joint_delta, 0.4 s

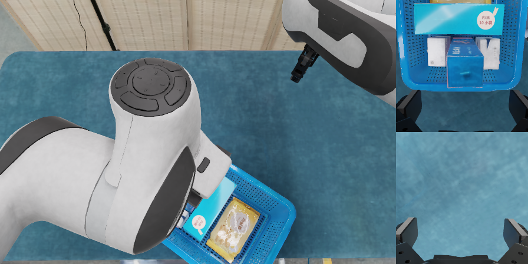R joints -7 10 4 -107 -1 117 -102, 603 -287 276, 0 0 -100, 81 -59 0, 85. L joints 2 -31 -34 -143 -19 115 60, 328 17 297, 0 0 -100, -82 57 0, 85. Camera 199 -22 824, 39 -1 -92, -1 -100 0

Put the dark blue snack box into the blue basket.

R500500500500500500500499 L502501497500499501500501
